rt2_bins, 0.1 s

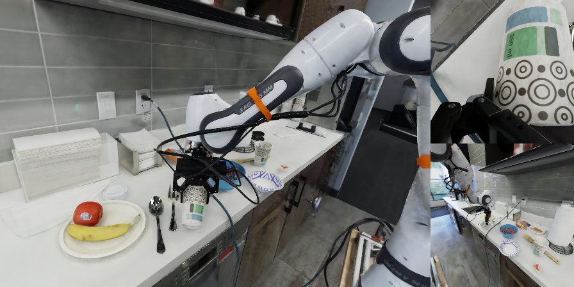R 551 185 71, -8 7 -99, 76 65 -1, 78. Camera 189 635 535, 52 -75 -40, -79 -60 11

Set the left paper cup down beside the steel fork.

0 129 127 127 129 129 127 30
